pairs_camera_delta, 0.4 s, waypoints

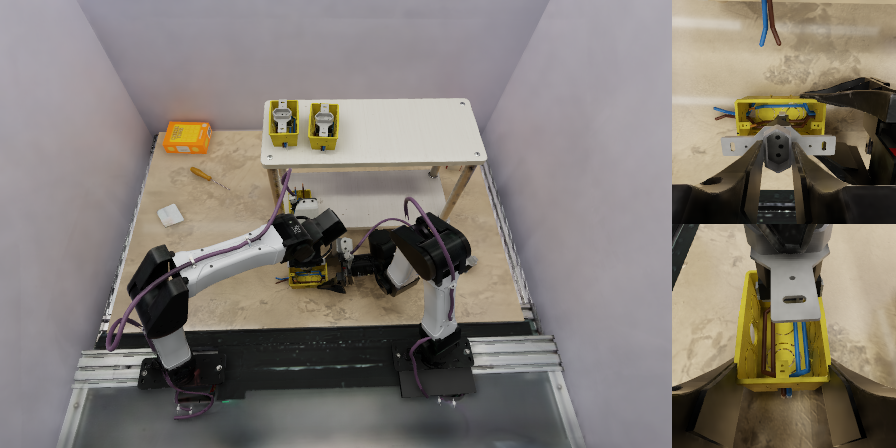R -41 139 1018, -99 12 12, -5 -86 51, 60. L -76 86 942, -6 1 100, 100 -6 6, 22. Camera 983, 3 -50 -87

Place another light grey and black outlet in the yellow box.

R: position x=+0 y=+0 z=+0 rotation rx=+0.0 ry=-0.1 rz=+0.0 grip=-40 | L: position x=-1 y=+8 z=+9 rotation rx=-0.4 ry=-0.8 rz=+0.5 grip=-22
